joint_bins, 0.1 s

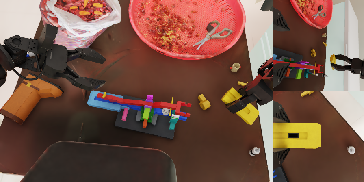R joints -95 -75 90 -119 123 -79 -30, 405 -337 144, 15 15 -98, -79 62 -3, 56. L joints -47 68 -49 -115 51 25 -45, 435 90 214, 16 -84 -51, -99 -16 -4, 73. Camera 73 -45 819, 45 4 -89, 9 -100 0

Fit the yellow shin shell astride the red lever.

127 125 124 123 121 132 133 104 126 121 127 134 124 123 121 174
